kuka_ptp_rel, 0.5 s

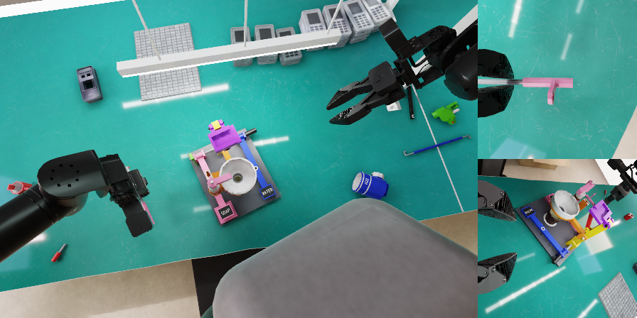R joints -59 -71 61 -98 -49 37 70, 414 -245 222, -8 73 -68, 89 -25 -37, 46. L joints -83 68 -112 -111 -32 -20 -67, 338 317 58, -1 14 -99, -28 95 14, 7. Camera 168 51 861, 27 -6 -96, -21 -98 0

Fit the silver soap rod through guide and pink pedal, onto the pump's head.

R: GRIP(45.5)
L: PTP_REL {A1 -0.36, A2 3.18, A3 1.11, A4 5.10, A5 0.54, A6 -4.99, A7 9.43}
L: GRIP(0.0)
